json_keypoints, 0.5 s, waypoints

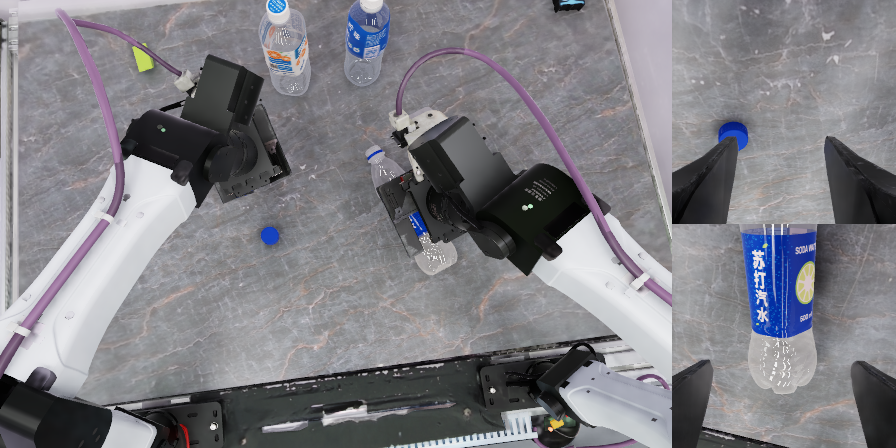R 268 -143 122, 33 13 -93, 36 -93 0, 84. L 359 91 107, 30 -11 -95, 23 -96 19, 52. Camera 166 5 726, 17 -2 -98, -12 -99 0
{"right": {"points": [227.7, -158.6, 233.7, 249.0, -94.4, 121.7, 286.7, -191.5, 121.6]}, "left": {"points": [323.0, 104.4, 220.8, 367.7, 56.2, 114.0, 351.3, 125.5, 100.5]}}

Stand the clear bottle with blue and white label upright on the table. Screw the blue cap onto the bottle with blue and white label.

{"right": {"points": [228.0, -158.3, 233.8, 249.0, -93.8, 121.7, 286.8, -192.2, 121.7]}, "left": {"points": [288.6, 104.0, 219.4, 300.7, 71.1, 99.1, 276.5, 138.8, 99.7]}}
